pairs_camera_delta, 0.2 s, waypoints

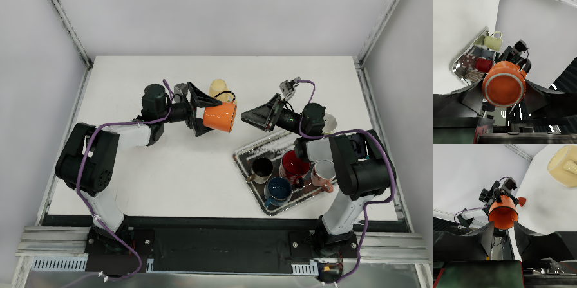R 92 -87 908, -90 -41 17, 13 12 98, 50. L -2 -93 922, 94 -18 30, 9 -71 -70, 86. Camera 940, -2 -49 -87

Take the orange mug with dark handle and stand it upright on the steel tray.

R: position x=+0 y=-4 z=+3 rotation rx=+0.8 ry=+0.5 rz=+1.4 | L: position x=-2 y=-21 z=-35 rotation rx=+7.2 ry=+3.4 rz=-1.0 grip=-42
